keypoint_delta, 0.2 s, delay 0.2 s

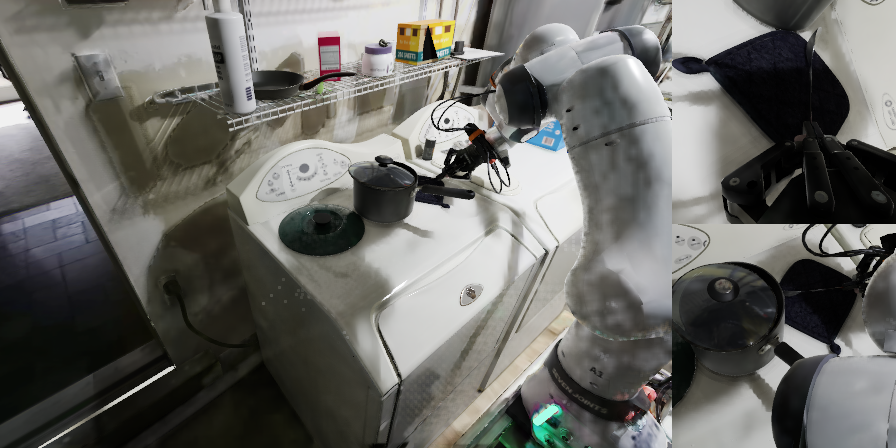R 346 534 992, -72 68 11, -34 -49 80, 3. Camera 570, -1 59 81, 100 1 0

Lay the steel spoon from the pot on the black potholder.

R499494498497497505501501498
